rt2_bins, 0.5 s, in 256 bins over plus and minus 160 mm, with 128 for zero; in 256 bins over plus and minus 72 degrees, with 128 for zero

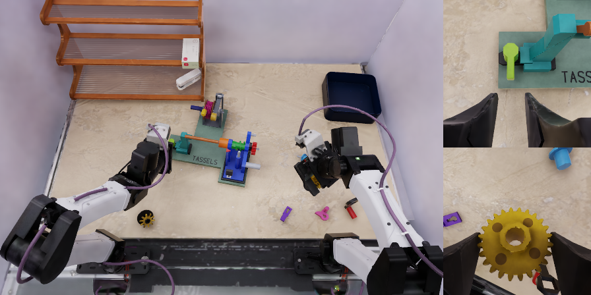R 223 -276 98, 40 24 -88, 62 -78 7, 76. L 312 180 73, 84 -18 -51, -21 -98 1, 31. Camera -154 12 966, 48 -1 -88, 0 -100 1

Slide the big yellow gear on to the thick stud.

0 146 195 137 78 110 154 156 128 128 128 128 128 128 164
